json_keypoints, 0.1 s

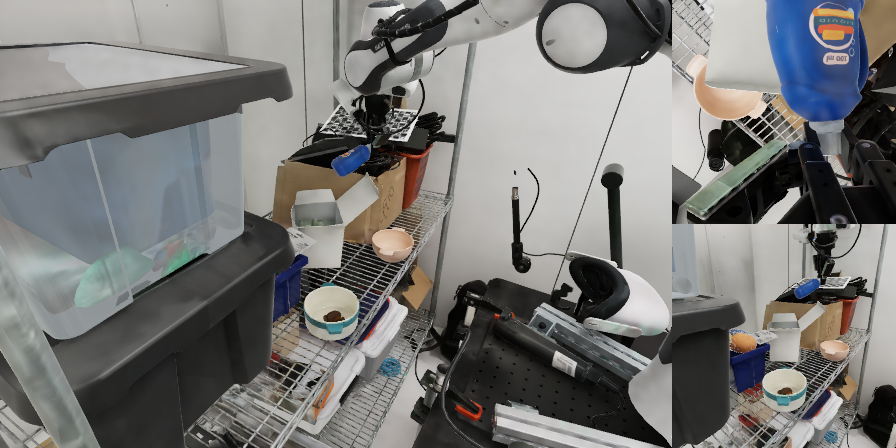R 706 -254 319, 16 -23 -96, 81 -53 27, 19. Camera 219 621 650, 50 -72 -49, -82 -57 0
{"arm": {"points": [686.8, -225.8, 433.8, 690.5, -243.5, 313.5, 722.4, -264.2, 324.0]}}

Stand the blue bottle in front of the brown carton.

{"arm": {"points": [648.2, -234.8, 459.3, 657.9, -275.3, 346.3, 675.8, -282.2, 352.1]}}
